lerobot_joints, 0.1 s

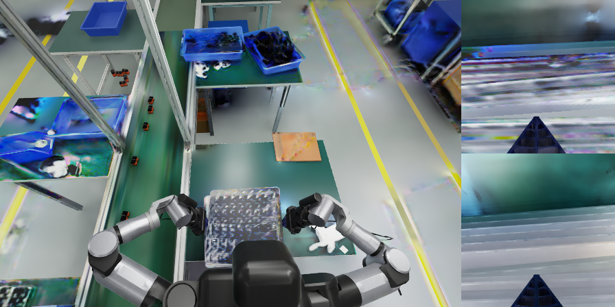R joints -27 -75 21 -125 -90 77 51, 284 -199 151, 2 31 -95, -100 7 1, 0. L joints 95 135 91 -122 104 50 -48, 299 160 149, -1 -31 -95, 100 -5 0, 0. Camera 68 48 1243, 50 -1 -87, -4 -100 -1
{"right_j1.pos": -27.3, "right_j2.pos": -75.3, "right_j3.pos": 21.0, "right_j4.pos": -125.3, "right_j5.pos": -89.6, "right_j6.pos": 76.7, "right_j7.pos": 51.2, "right_grip.pos": 0, "left_j1.pos": 94.7, "left_j2.pos": 135.2, "left_j3.pos": 91.2, "left_j4.pos": -122.1, "left_j5.pos": 104.2, "left_j6.pos": 50.4, "left_j7.pos": -48.0, "left_grip.pos": 0}

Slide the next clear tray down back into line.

{"right_j1.pos": -28.9, "right_j2.pos": -74.3, "right_j3.pos": 21.4, "right_j4.pos": -125.6, "right_j5.pos": -89.5, "right_j6.pos": 77.4, "right_j7.pos": 51.7, "right_grip.pos": 0, "left_j1.pos": 94.2, "left_j2.pos": 135.3, "left_j3.pos": 91.6, "left_j4.pos": -122.6, "left_j5.pos": 104.7, "left_j6.pos": 50.4, "left_j7.pos": -48.4, "left_grip.pos": 0}
